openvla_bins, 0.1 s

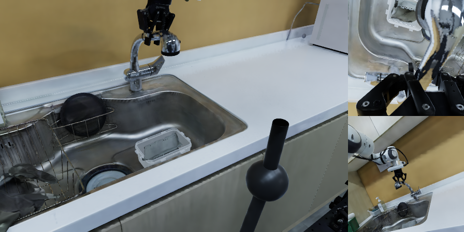R -67 -235 853, -20 87 45, -67 22 -71, 36. Camera 759, 0 -85 -53

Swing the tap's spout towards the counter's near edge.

129 124 126 128 128 128 121
